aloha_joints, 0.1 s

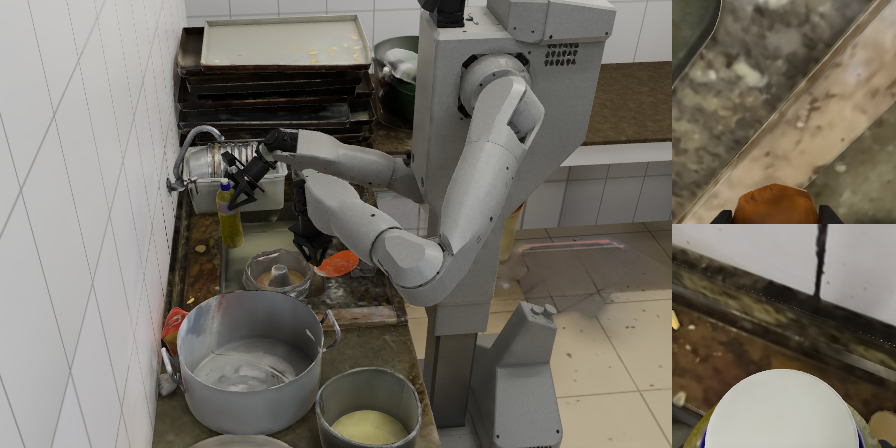R joints -4 3 0 105 27 -51 40, 630 -126 195, 72 35 -59, 42 -91 -3, 59. L joints 51 52 -77 -118 -27 12 85, 415 130 169, -3 -1 -100, -62 78 1, 28. Camera 522 1645 1315, -9 -82 -56, -99 11 0
[0.891, 0.903, -1.343, -2.052, -0.468, 0.218, 1.484, 0.31, -0.065, 0.055, 0.000, 1.841, 0.467, -0.892, 0.705, 0.65]

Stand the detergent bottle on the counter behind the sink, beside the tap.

[0.848, 1.187, -1.264, -2.176, -0.374, 0.358, 1.412, 0.26, -0.147, 0.094, 0.019, 1.740, 0.475, -0.876, 0.668, 0.62]
